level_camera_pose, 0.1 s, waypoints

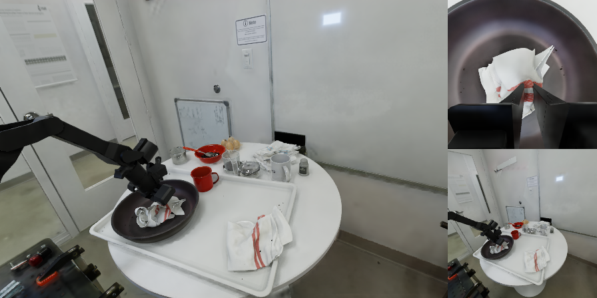R -289 468 622, 20 93 29, 82 1 -57, 7. Camera 554, -6 43 90, 99 14 0
R428617405520593529582501443007

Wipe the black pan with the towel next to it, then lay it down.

R432619401519595525582499442000
